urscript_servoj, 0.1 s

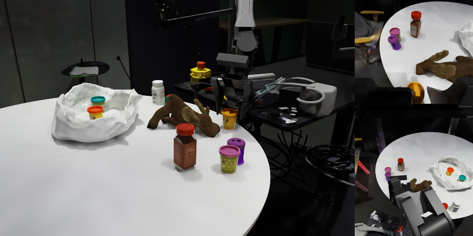R joints 47 81 28 8 16 15, 241 203 52, 66 30 -69, 43 -90 1, 74. Camera 918 874 414, -54 -76 -37, -82 58 0
servoj([0.8140, 1.4150, 0.4920, 0.1317, 0.2771, 0.2552])
rq_move(0)

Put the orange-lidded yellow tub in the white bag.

rq_move(136)
